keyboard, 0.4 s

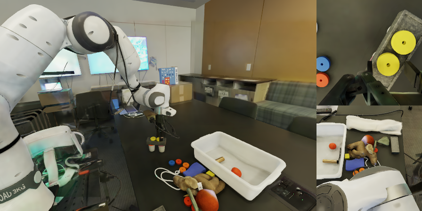R -15 452 734, -12 99 -4, -31 0 95, 50. Camera 553, -2 30 95, 100 5 0

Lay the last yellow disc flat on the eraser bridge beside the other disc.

> a24 r60 s12 x1
